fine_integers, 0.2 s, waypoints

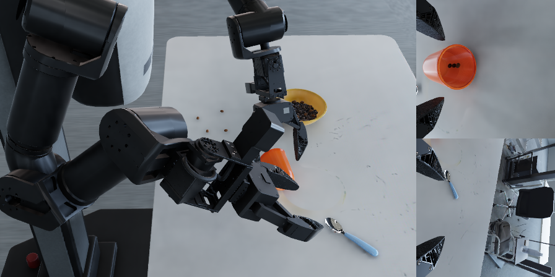R 381 -341 263, 80 21 -56, 27 -96 2, 92. L 382 -7 37, 13 -46 -88, 96 27 1, 92. Camera 198 -942 943, 1 76 -66, 100 -1 0
38104,-34121,26282,-26583,-3876,-14092,9240,38210,-729,3711,16463,21593,-4091,9240

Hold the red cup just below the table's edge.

38104,-34121,26282,-26583,-3876,-14092,9240,38162,-1004,3004,16477,21641,-4127,9240
